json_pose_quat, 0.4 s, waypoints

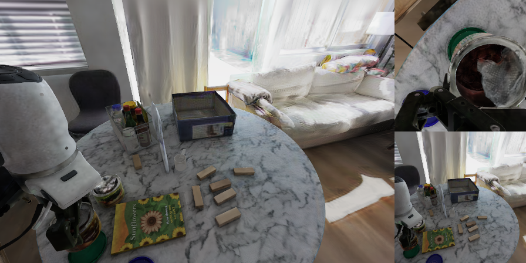R 312 -138 103, -6 6 -100, 64 77 1, 82. Camera 296 -466 504, 67 47 -57, 57 -82 1
{"arm": {"position": [0.312, -0.138, 0.103], "rotation": [0.040, -0.340, -0.939, -0.019], "gripper": 0.082}}

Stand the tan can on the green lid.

{"arm": {"position": [0.314, -0.148, 0.098], "rotation": [0.032, -0.339, -0.940, -0.011], "gripper": 0.042}}
